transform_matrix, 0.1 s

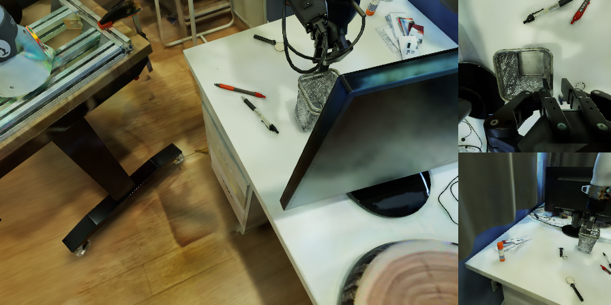R 513 442 151, 10 -5 -99, -82 56 -11, 26. Camera 668 -36 626, -30 34 -89, 75 66 1
matrix: -0.560 -0.823 0.095 0.513 -0.829 0.558 -0.049 0.442 -0.012 -0.106 -0.994 0.151; gripper: 0.026

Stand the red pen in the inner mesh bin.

matrix: -0.741 -0.668 -0.069 0.455 -0.664 0.744 -0.072 0.421 0.099 -0.007 -0.995 0.156
